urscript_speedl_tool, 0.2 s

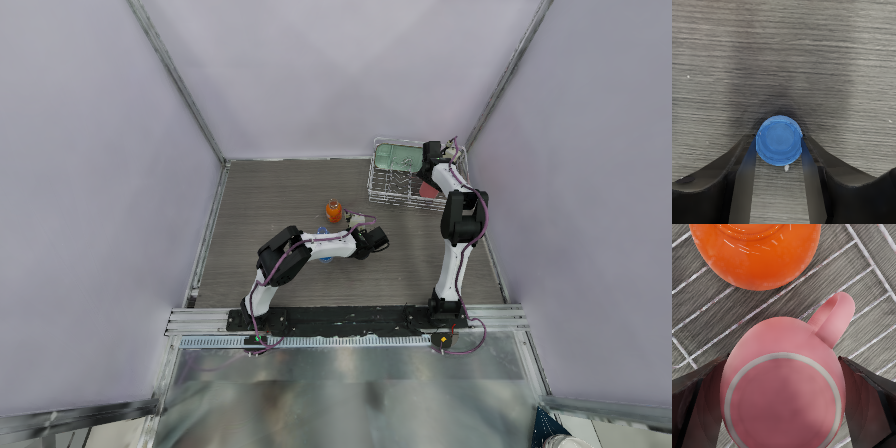R 387 862 696, 50 72 48, 70 0 -71, 72. L 48 931 433, -9 77 63, 99 2 12, 31. Camera 958, -2 87 50, 100 2 0

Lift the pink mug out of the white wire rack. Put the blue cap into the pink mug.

speedl(in_tool([0.000, 0.000, 0.000, 0.00, 0.00, 0.00]), a=5) # right
rq_move(165) # right
speedl(in_tool([0.000, 0.002, 0.001, -0.01, 0.02, -0.01]), a=5) # left
rq_move(255) # left
